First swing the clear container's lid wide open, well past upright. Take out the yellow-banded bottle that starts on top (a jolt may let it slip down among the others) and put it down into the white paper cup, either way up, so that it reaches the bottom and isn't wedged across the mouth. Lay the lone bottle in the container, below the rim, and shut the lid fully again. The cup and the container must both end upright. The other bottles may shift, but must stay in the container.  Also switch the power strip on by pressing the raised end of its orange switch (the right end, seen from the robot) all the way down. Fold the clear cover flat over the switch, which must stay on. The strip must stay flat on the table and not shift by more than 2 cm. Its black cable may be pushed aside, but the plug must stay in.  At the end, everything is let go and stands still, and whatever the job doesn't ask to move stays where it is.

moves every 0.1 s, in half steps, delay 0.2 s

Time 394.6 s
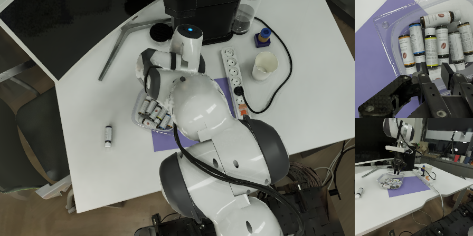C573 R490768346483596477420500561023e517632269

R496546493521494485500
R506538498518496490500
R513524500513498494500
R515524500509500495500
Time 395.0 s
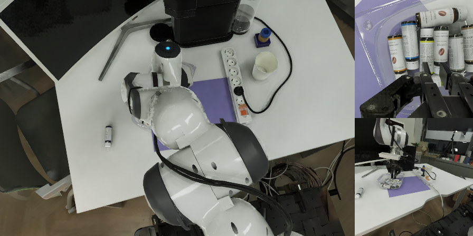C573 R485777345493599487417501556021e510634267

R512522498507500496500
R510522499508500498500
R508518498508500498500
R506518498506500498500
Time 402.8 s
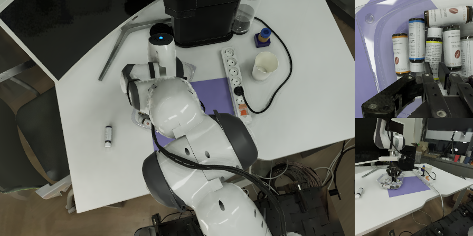C573 R486783345500596471415515551017e509644274

R503524503502500501483
R503524503
R503524503
R503524503
R503524503
R503494503
R505464503
R507432502
R510404499500500500491
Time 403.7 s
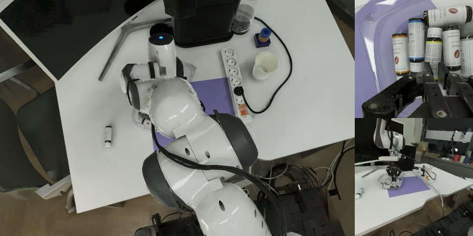C573 R486782345499596471415515551013e509643274

R520380498501500498500
R531368499505502496500
R563372508516504491500
R591382512524506484500
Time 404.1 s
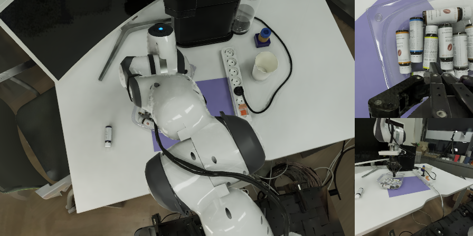C573 R487772348500596472415514550000e511638271

R613396516532508480500
R621404520535510479500
R609422515534508481500
R593436510531506484500
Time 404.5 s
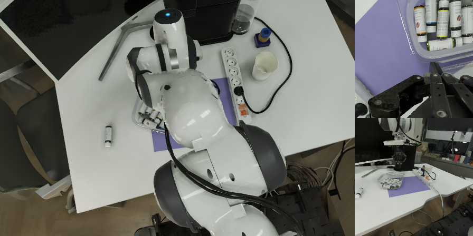C573 R500755355508598484417515554000e516628265

R582448509528506487500
R556464500520504492500
R557470504520504492500
R564474510522504491500
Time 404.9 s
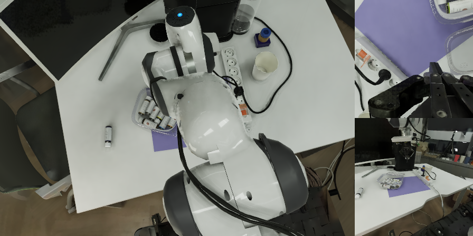C573 R516745360517599499421515559000e520622259

R574472515526504488500
R559478507520502492500
R561482507520502492500
R564484512522504491500
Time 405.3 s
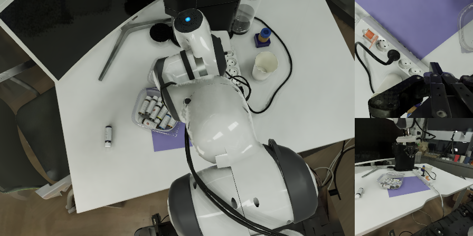C573 R526742365524597509423514563000e522620256

R574486517524504491500
R557490510519502494500
R560496511519502492500
R565500516520502492500
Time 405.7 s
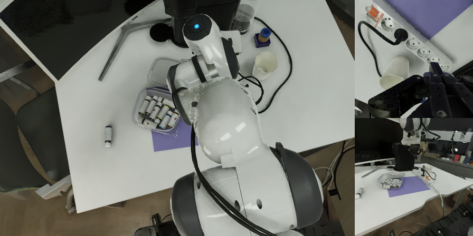C573 R538740369531594518425512566000e523619256

R576504523524504489500
R560506519519502492500
R563510523520502490500
R567510528522502489500
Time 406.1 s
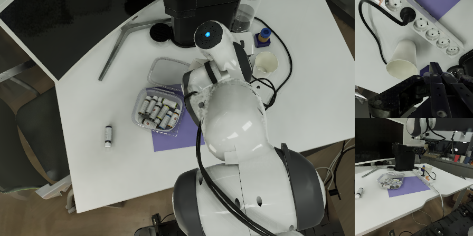C573 R548739373536590526427509568000e523619257

R576510531523502487500
R561510523520502490500
R564508527519502488500
R562506527519502488500
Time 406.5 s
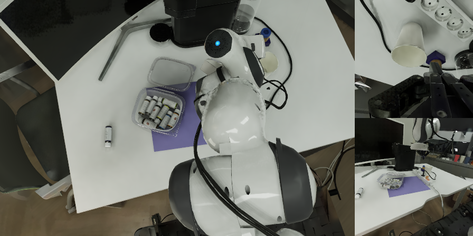C573 R559741377541585534429506570000e521622260

R563504529521502487500
R559502528519502488500
R540498523514500492500
R532496522512500492500
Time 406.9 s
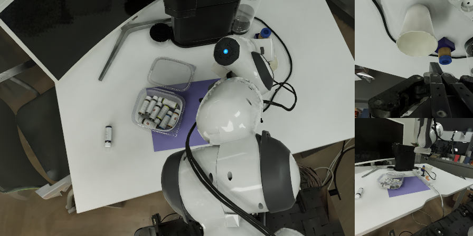C573 R570743380546579540431504572000e518627265

R528490523512498492500
R526486524513498494500
R526486524513498494500
R521488521511498495500
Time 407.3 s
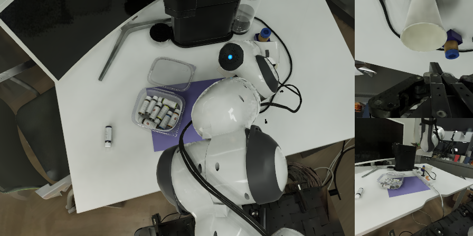C573 R575744382549576543432503573000e515631268

R519488521511500495500
R519486521511500495500
R519486521511500495500
R514484519509498495500
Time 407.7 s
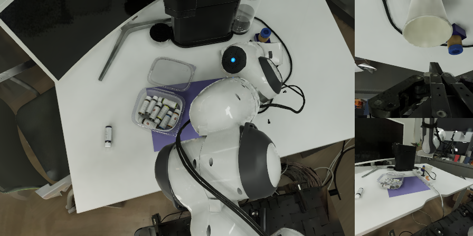C573 R578745383550574545432502573000e514634269

R507484517507498496500
R503484516505498496500
R500482515506498498500
R500482513506498498500
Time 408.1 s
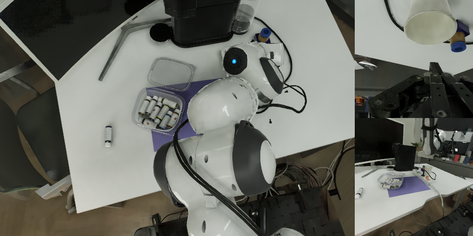C573 R580745384552572546432502574000e513636271

R502482512506498498500
R500484508
R500490506
R499496502
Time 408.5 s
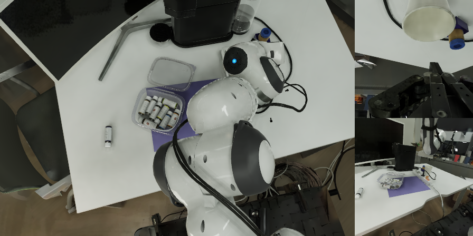C573 R581744385552571547432501573000e513636271

hold
hold
hold
hold
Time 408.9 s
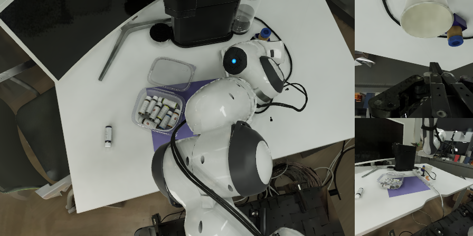C573 R580743386552571548432500573000e512636271

hold
hold
hold
R471500486493498506524
R442500476488496510524
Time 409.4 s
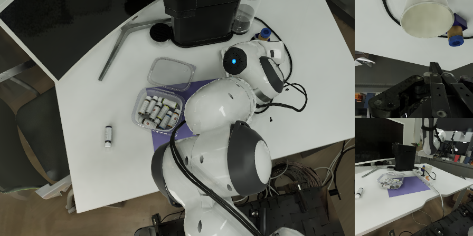C573 R581743386552571548432500573000e512637271

R444500475488496510521
R430500461481496514513
R422498450478494517500
R409498442475494520500
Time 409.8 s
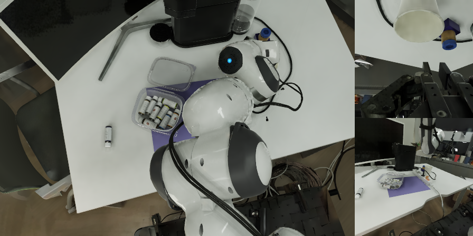C573 R575743386550572548431500572022e512635269

R427494447478494517500
R424492443479494519500
R421494440477494520500
R410496437475494520500
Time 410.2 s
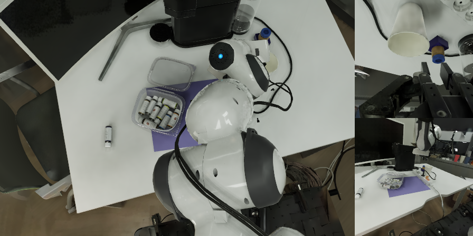C573 R564744382545579543429502570024e515629265

R427494447478494517500
R427492447478494517500
R425492445477492520500
R416494442475492520500
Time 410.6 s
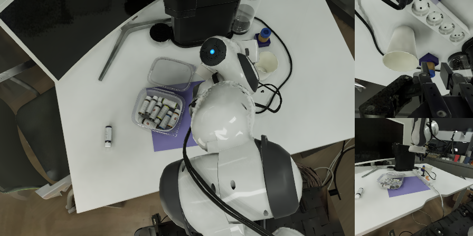C573 R553744377538585537427503568024e518624260

R432490449480492517500
R431490450480492517500
R427492447478492517500
R418494443476492518500
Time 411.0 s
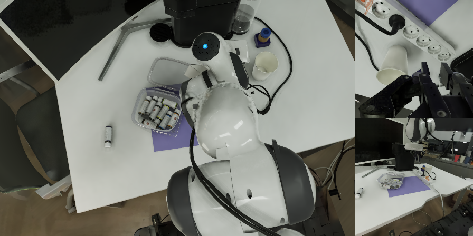C573 R541745372531590530425503566024e521620258

R436492453481494514500
R434494455479492515500
R432498454477492515500
R420500451476492518500
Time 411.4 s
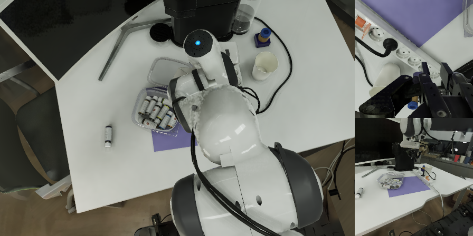C573 R530746366523595523423503564024e523619256

R438496462481492514500
R435498465481492514500
R432504462477492515500
R423508459476490516500
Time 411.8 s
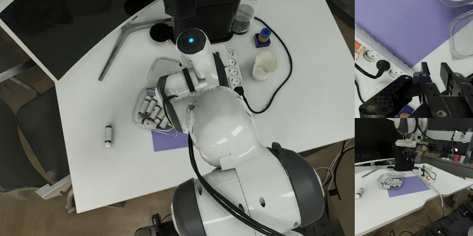C573 R520748361515598515421503561024e523618255

R440504468481492512500
R439510470481492512500
R434520470477492513500
R426528468476490516500
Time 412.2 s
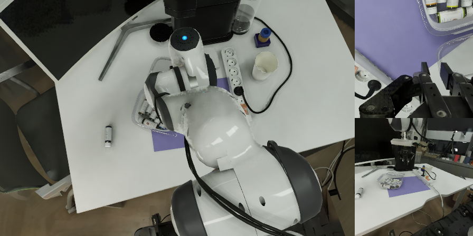C573 R509750355508599507419502558024e523619255

R441522478481492512500
R441528478481492512500
R439534477477492513500
R431538473476490516500
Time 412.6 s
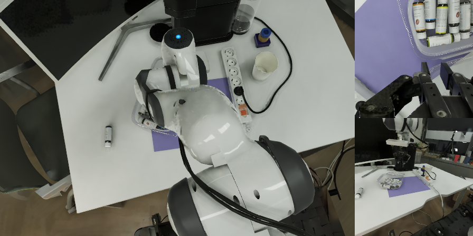C573 R499754350501600498417502555024e521621258

R442556480477492515500
R456568486481492514500
R471562494485494511500
R483558499486494508500
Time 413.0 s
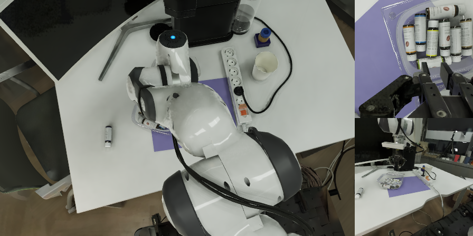C573 R490762346494599489415501553024e519625262

R487550504490494507500
R487540506492496507500
R487532504493496506500
R487518506495496506500
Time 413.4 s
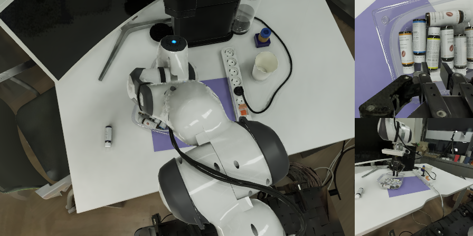C573 R488772345491598483414501551024e517631268

R489514505495498506500
R489510505
R491510505
R491512505
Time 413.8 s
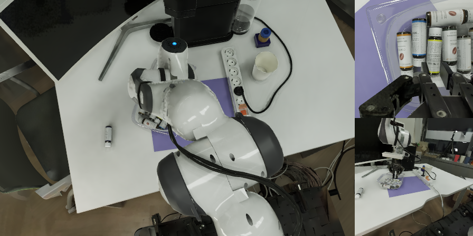C573 R488777345490598481414501551024e516634271

R492514507
R492514507
R492508507
R492502507
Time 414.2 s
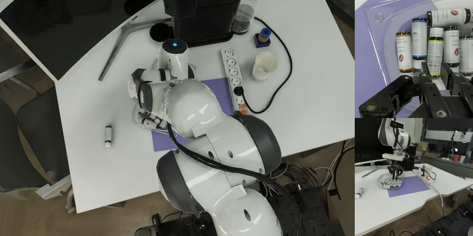C573 R488779344490598480414501551024e516635272

R492498507
R492494507
R493494506
R497496503
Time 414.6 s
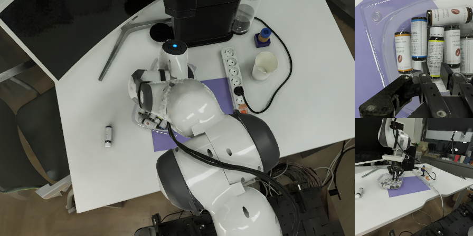C573 R487780345490597480414501550024e516636273

hold
hold
hold
hold
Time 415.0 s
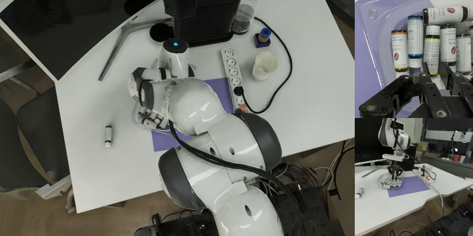C573 R487780346488597481414499550024e517636273

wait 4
R501504498492494502488
R499508498485490507488
R499514504487492506491
R499518511493496504500
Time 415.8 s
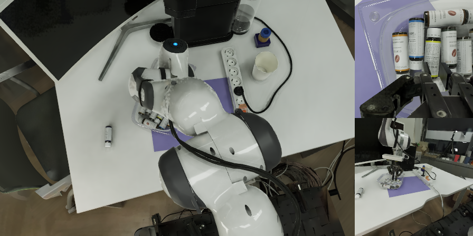C573 R486780344488597478413500549017e517637274

R497516509
R493514506
R491512505
R493510504
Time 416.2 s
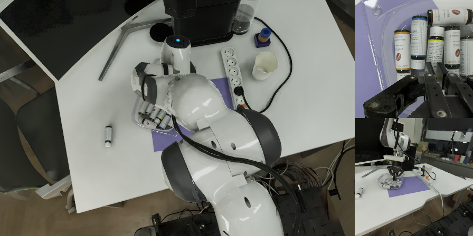C573 R487782345487596474412500547012e518639276

R491508505
R490508507
R488510508
R490510507
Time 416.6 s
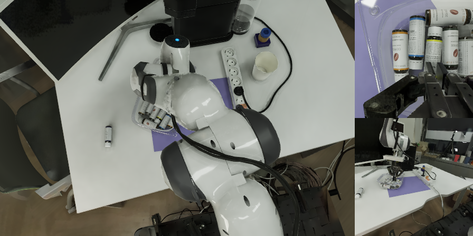C573 R486782345487596474411500546012e517640276

R491510505
R493510504
R495510504
R495510504
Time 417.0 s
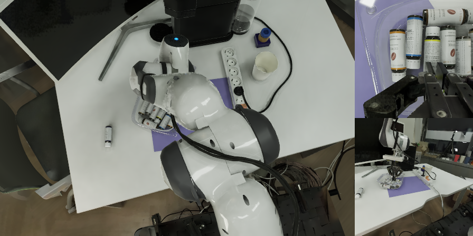C573 R485782346487596474411500546012e517640277

R495510504
R494510502
R494510502
R500510500
R505510496
R505514496500502500505
R505516496500502500505
R505522496500502500510
R504524499502502499506
R502522501502502499505
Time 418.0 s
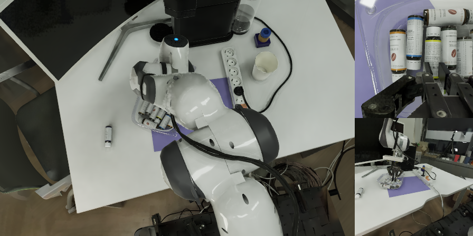C573 R486783346487595473411500546018e517641277

R501522504
R501526504
R501530502
R501530502
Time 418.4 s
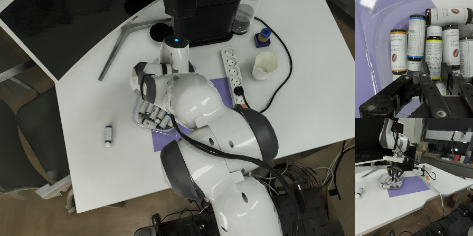C573 R486784345487595473411501546023e517641277

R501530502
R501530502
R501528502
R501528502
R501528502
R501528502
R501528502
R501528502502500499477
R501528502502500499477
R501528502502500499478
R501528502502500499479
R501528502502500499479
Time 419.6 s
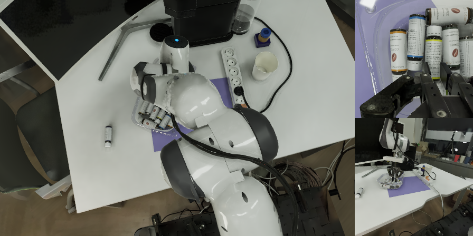C573 R486784345487595473411501546021e517641277

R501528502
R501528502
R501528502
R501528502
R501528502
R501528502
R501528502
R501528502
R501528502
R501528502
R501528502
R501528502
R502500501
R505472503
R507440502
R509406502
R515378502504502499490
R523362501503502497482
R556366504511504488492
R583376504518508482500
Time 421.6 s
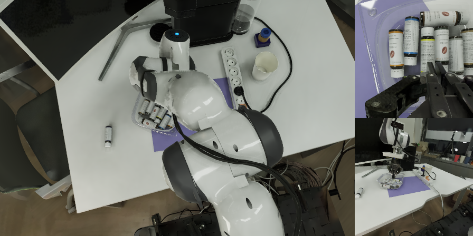C573 R485775348485595474411499546005e519638275

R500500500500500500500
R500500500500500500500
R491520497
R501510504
